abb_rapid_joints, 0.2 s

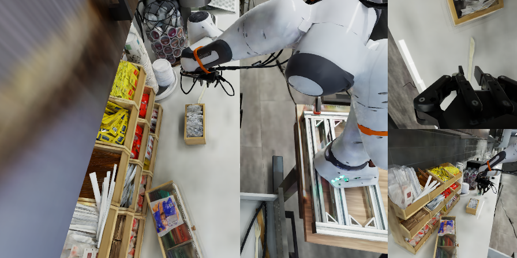R joints 6 28 -38 -113 25 134 56, 533 -300 94, 1 2 -100, 98 -22 0, 28. Camera 393 352 932, 17 -44 -88, -98 -14 -12
MoveAbsJ [5.7,28.2,-37.6,-112.8,25.1,134.3,55.9], vmax, fine, tool0;
g_MoveTo 27.7;

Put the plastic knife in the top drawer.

MoveAbsJ [3.8,32.6,-36.6,-108.6,26.0,134.1,55.3], vmax, fine, tool0;
g_MoveTo 27.6;
